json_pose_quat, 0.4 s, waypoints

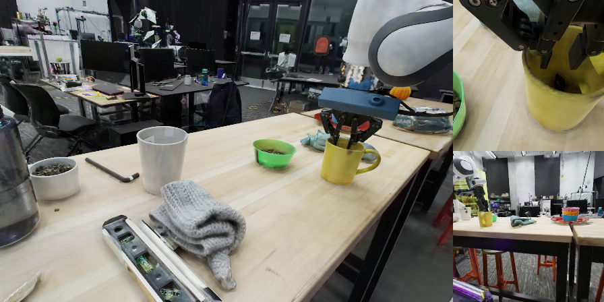R 389 -21 87, 11 -25 -96, -93 -37 -1, 27. Camera 118 571 295, 71 -58 -39, -60 -80 8
{"arm": {"position": [0.389, -0.021, 0.087], "rotation": [0.073, 0.819, -0.557, 0.117], "gripper": 0.027}}

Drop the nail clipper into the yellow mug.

{"arm": {"position": [0.386, -0.021, 0.183], "rotation": [0.078, 0.821, -0.554, 0.112], "gripper": 0.081}}
